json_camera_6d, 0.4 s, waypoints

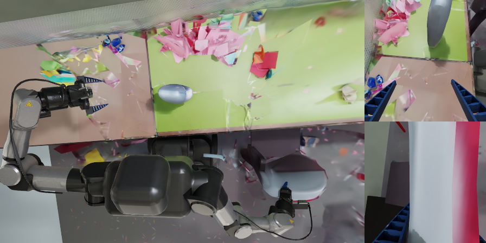R 605 380 1191, 50 -41 76, 21 91 35, 49. L -357 -127 916, 71 -22 67, 21 97 10, 100. Camera 1168, -12 9 -99
{"right": {"position": [0.605, 0.380, 1.191], "rotation": [0.841, 0.014, -0.540, 0.211, 0.912, 0.351], "gripper": 0.049}, "left": {"position": [-0.357, -0.127, 0.916], "rotation": [0.674, -0.072, -0.735, 0.211, 0.972, 0.098], "gripper": 0.100}}

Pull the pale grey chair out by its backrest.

{"right": {"position": [0.608, 0.392, 1.190], "rotation": [0.834, 0.018, -0.551, 0.210, 0.913, 0.349], "gripper": 0.007}, "left": {"position": [-0.357, -0.127, 0.916], "rotation": [0.673, -0.062, -0.737, 0.197, 0.976, 0.097], "gripper": 0.101}}
